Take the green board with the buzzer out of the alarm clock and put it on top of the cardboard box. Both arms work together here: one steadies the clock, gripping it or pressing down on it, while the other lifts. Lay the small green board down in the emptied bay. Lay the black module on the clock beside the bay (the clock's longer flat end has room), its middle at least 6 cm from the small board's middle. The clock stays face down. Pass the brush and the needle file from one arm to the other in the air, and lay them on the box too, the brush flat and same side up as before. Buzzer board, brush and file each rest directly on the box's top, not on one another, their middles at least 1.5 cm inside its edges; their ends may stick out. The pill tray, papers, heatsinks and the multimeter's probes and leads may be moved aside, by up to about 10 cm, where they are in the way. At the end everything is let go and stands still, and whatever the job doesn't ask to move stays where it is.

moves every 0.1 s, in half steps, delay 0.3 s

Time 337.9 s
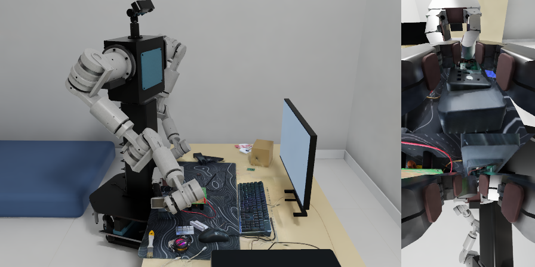C520 R466723638492546588400496492040e449638608 L459722639503504400400506497035e438667810

hold
hold
hold
hold
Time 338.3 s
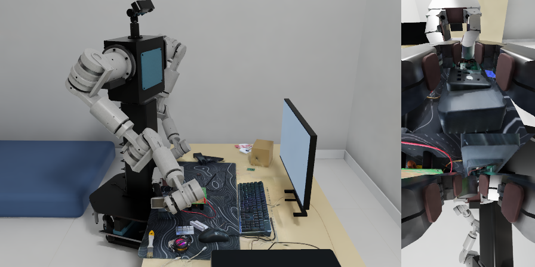C520 R466723638492546588400496492040e449638608 L459722639503504400400506497036e438667810

hold
hold
hold
hold
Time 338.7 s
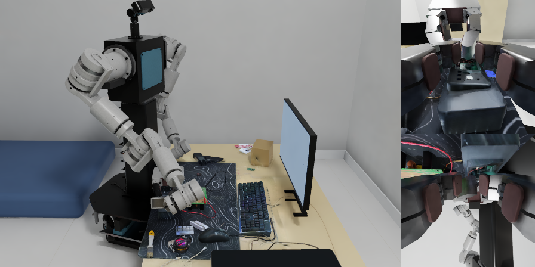C520 R466723638492546588400496492040e449638608 L459722639503504400400506497036e438667810

hold
hold
hold
hold
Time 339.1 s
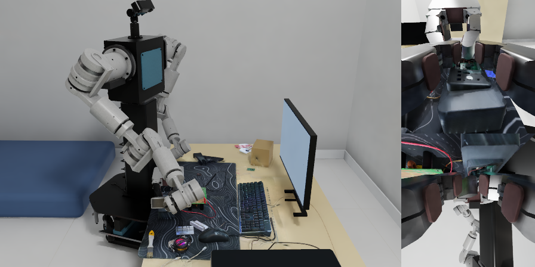C520 R466723638492546588400496492040e449638608 L459722639503504400400506497035e438667810

hold
hold
hold
hold
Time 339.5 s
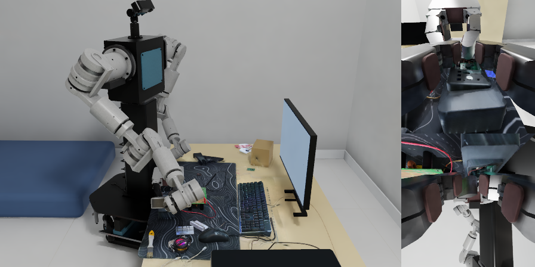C520 R466723638492546588400496492040e449638608 L459722639503504400400506497036e438667810

hold
hold
L500500500500500500511
L500498500500500500511
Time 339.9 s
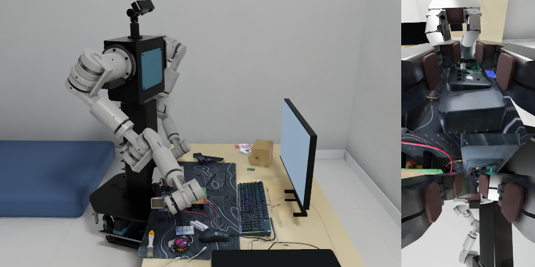C520 R466723638492546588400496492040e449638608 L459722639503504400400506497036e438667810

L501498502500500500507
L499496503
L499494509
L498494518
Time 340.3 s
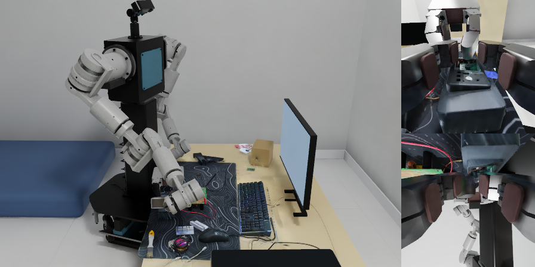C520 R466723638492546588400496493040e449638608 L459722639503504400400506498047e437667811

L497496529503502501500
Re509492501 L495498535504506501500
R499494504493500498500e517492536 L494498544506510500491e545508569
R502488512486500496500 L496502550507510502492e555504572
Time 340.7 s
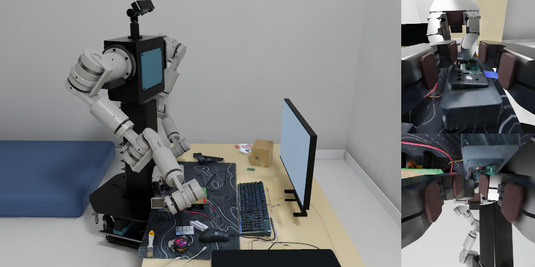C520 R466723638492546588400496493040e449638609 L459721642503504400400506498050e438667815

R499494522471500497500 L495502553504510501493
R498496526461500497500 L497504552503510501486
R498500530454500497500 L496506544501508502496
R496504531450500496500e433530665 L498504537501506502491
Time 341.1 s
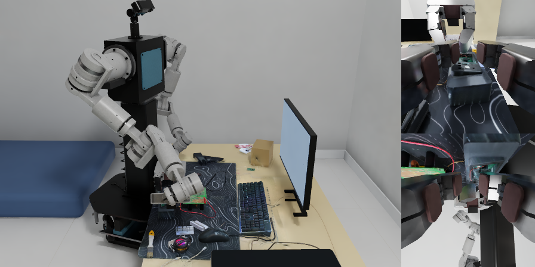C520 R467722638493554584400497494040e451637619 L458721651496509400400504504032e445668827

R496504525463498496500e411552609 L501502521
R483508512474496498500 L500502506
R490506501488500502500
R491504499
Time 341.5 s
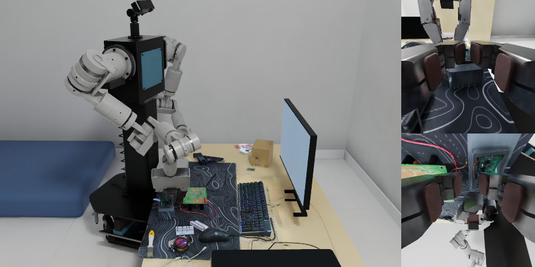C520 R467722643496578562400499495040e447639649 L457722659491510401400503509020e450668834

R497502497
R497502497
R497502497
R497502497
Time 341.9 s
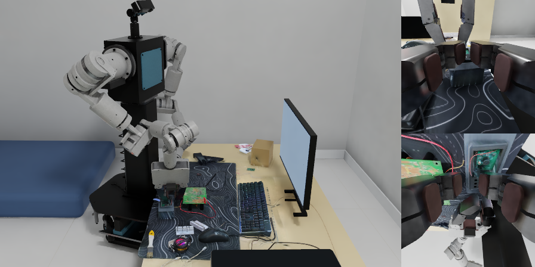C520 R466723645495583556400498494040e438644655 L457722659491510401400503509020e451667835

hold
hold
hold
hold
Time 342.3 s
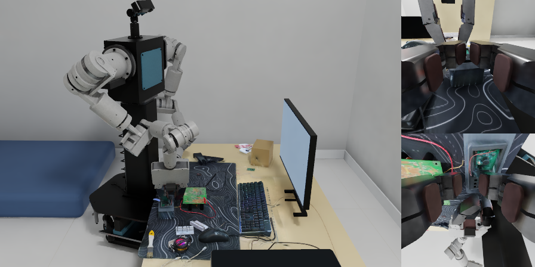C520 R466723645495583556400498494040e438644655 L457722659491510401400503509020e451667835

hold
hold
hold
hold
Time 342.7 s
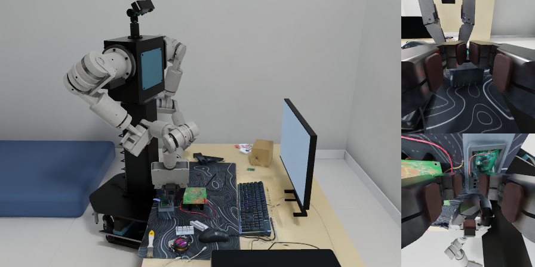C520 R466723644495583556400498494040e438644655 L457722659491510401400503509020e451667835

hold
hold
hold
hold
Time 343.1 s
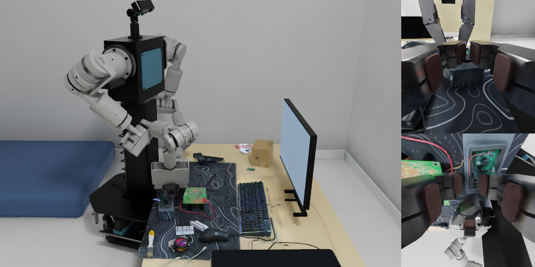C520 R466723644495583556400498494040e438644655 L457722659491510401400503509020e451667835

hold
hold
hold
hold
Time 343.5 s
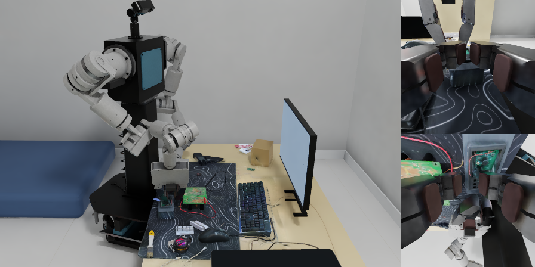C520 R466723644495583556400498494040e438644655 L457722659491510401400503509020e451667835

hold
hold
hold
hold
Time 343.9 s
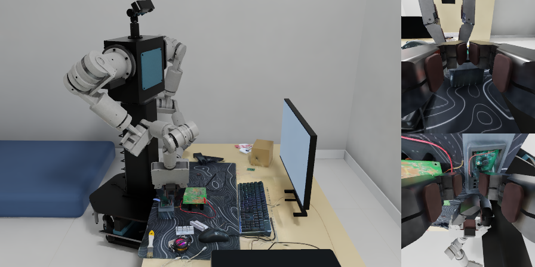C520 R466723644495583556400498494040e438644655 L457722659491510401400503509020e451667835

hold
hold
hold
hold
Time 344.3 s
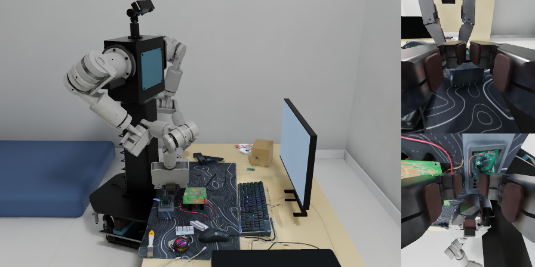C520 R466723644495583556400498494040e438644655 L457722659491510401400503509020e451667835

hold
hold
hold
hold
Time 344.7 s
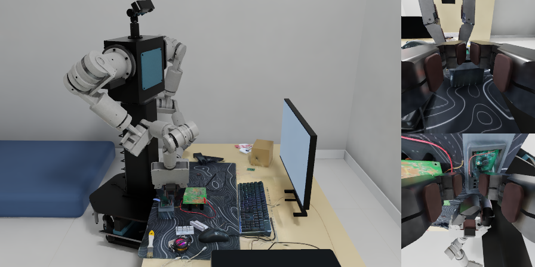C520 R466723644495583556400498494040e438644655 L457722659491510401400503509020e451667835

hold
hold
hold
hold
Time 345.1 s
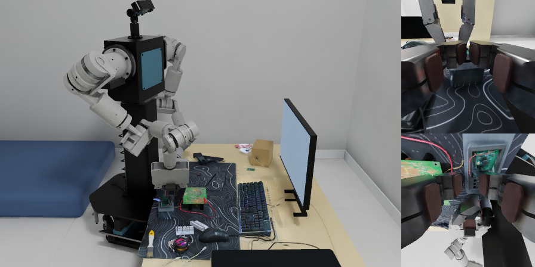C520 R466723644495583556400498494040e438644655 L457722659491510401400503509020e451667835

hold
hold
hold
hold
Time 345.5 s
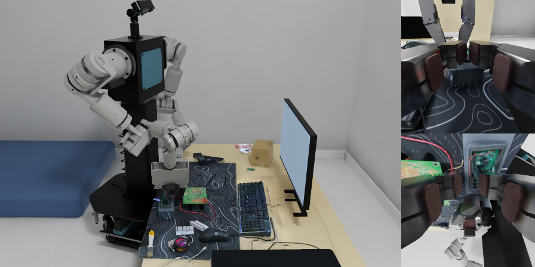C520 R466723644495583556400498494040e438644655 L457722659491510401400503509020e451667835

hold
hold
hold
hold
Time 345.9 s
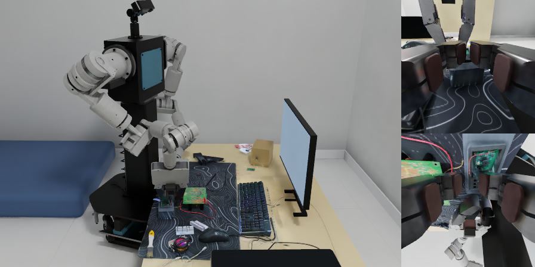C520 R466723644495583556400498494040e439644655 L457722659491510401400503509020e451667835

hold
hold
hold
hold
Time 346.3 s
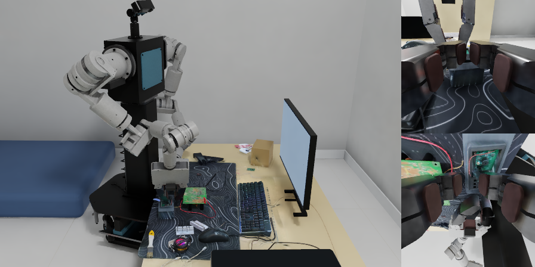C520 R466723644495583556400498494040e439644655 L457722659491510401400503509020e451667835

hold
hold
hold
hold
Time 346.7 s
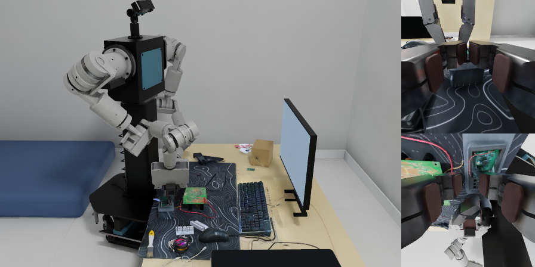C520 R466723644495583556400498494040e439644655 L457722659491510401400503509020e451667835

hold
hold
hold
hold
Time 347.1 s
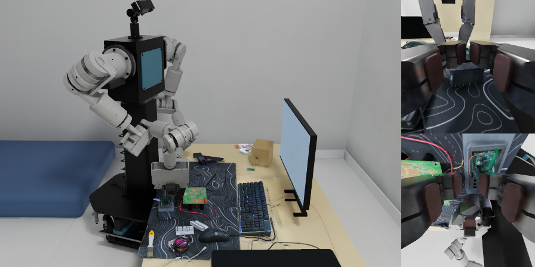C520 R466723644495583556400498494040e439644655 L457722659491510401400503509020e451667835

hold
hold
hold
hold
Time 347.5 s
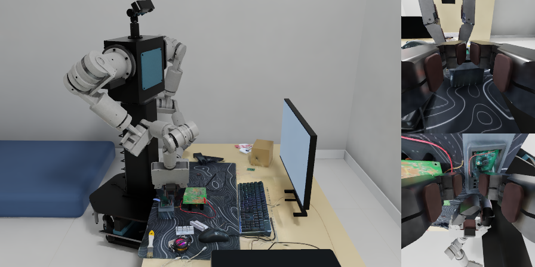C520 R466723644495583556400498494040e439644655 L457722659491510401400503509020e451667835

L500506500
L500516500
L502518499
L502514499
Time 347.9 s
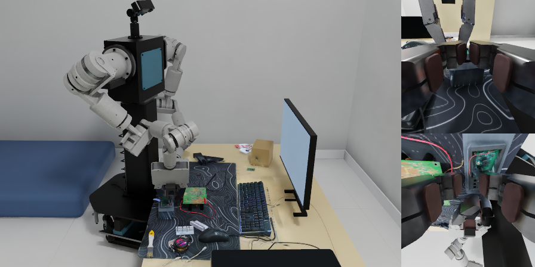C520 R466723644495583556400498494040e439644655 L457722659491510401400503510020e451668835

R502506499 L502512499
R503514501 L502512499
R501514502 L502512499
R501512502 L500510500
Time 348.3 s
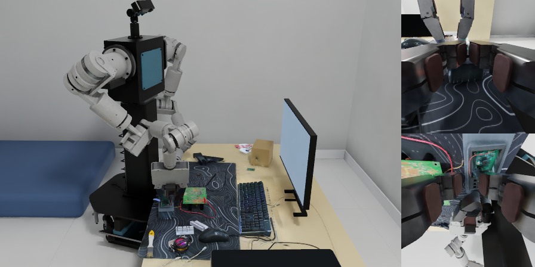C520 R466723644495583556400498494040e438644655 L457725659491510401400503510020e450668833

R500510500 L502506499
R499508498
R501506496
R500504494
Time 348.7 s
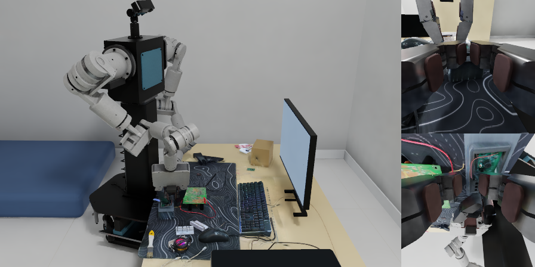C520 R466726644495583556400498494040e438644655 L457726659491509401401503510020e449668831

R501502496
hold
hold
hold
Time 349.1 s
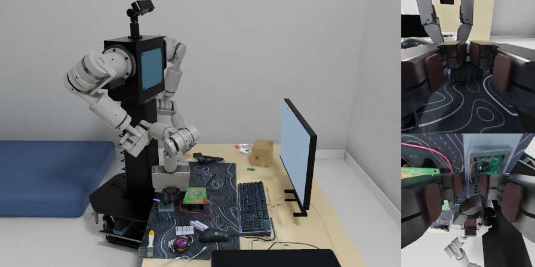C520 R466727644495583556400498494040e438645654 L457726659491508401401503510020e449668831

R499500498
R499500498
R501498496
R501498496
R501500496
R501500496
R501498496
R501498496e510492503
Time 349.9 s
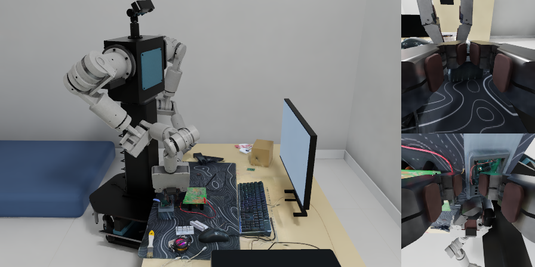C520 R466727643495583556400498494040e438645654 L457726659491508401401503510020e449668831

R499498496e508492504
R501496497
hold
R501498497
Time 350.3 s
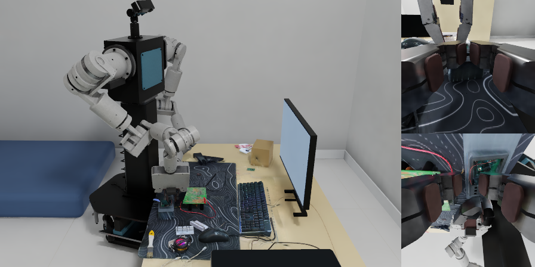C520 R466727642495583556400497494040e439644653 L457726658491508401401503510020e449668831

R499498496
R501498496504500499500
R501498496506500500500
R500498494
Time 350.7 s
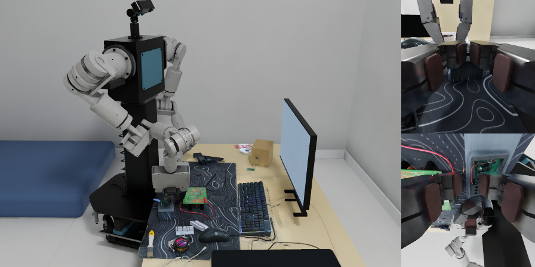C520 R466726642495583556400498494040e440644653 L457726658491508401401503510020e449668831

R501498496
hold
hold
hold
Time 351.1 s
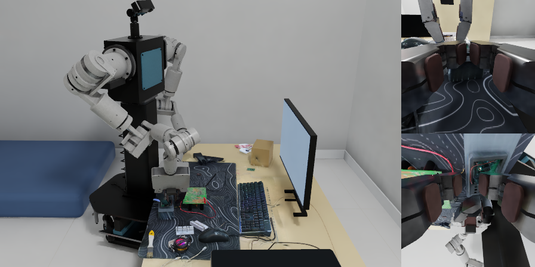C520 R466726641495581558400498494040e441644650 L457726658491508401401503510020e449668831

R498498501
R499498503
R501498502
R499496504497500499500
R498498505
R499502509498500501500
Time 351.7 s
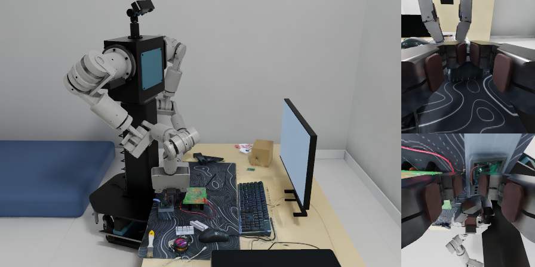C520 R467725641495581558400498494040e441644650 L457726658491508401401503510020e449668831

R499502509
R499502509497500499500
R499504504
R499508504
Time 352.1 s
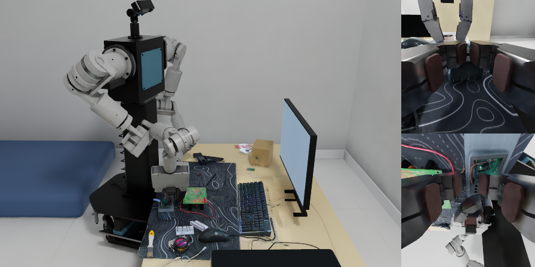C520 R466725642495582557400498494040e440644652 L457726658491508401401503510020e449668831

R499508503
R499508503
R500504500
R499502498
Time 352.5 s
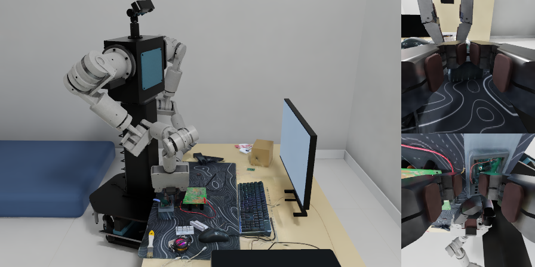C520 R466726643496583556400499495040e439644654 L457726658491508401401503510020e449668831

R501500496
R501500496
hold
R499500496
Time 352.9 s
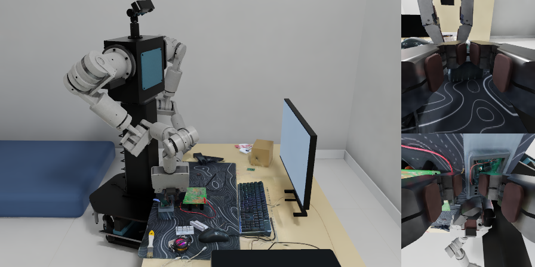C520 R466727643495583556400498494040e439644654 L457726658491508401401503510020e449668831

R501500496
R501500496
hold
hold
